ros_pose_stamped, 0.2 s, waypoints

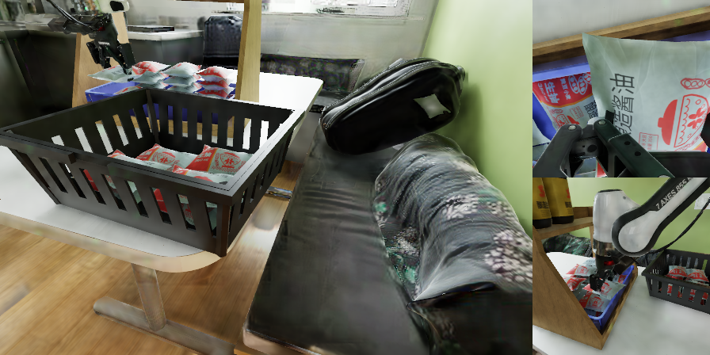R 625 368 139, 18 4 -98, -31 95 -2, 71. Camera 248 -528 323, 67 54 -51, 65 -76 4
pose: {position: {x: 0.6254, y: 0.3684, z: 0.1386}, orientation: {x: -0.159, y: 0.983, z: 0.004, w: 0.090}}
gripper: {position: 0.0712}

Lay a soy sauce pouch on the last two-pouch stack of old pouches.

pose: {position: {x: 0.6531, y: 0.4005, z: 0.1107}, orientation: {x: -0.260, y: 0.962, z: 0.025, w: 0.084}}
gripper: {position: 0.0319}
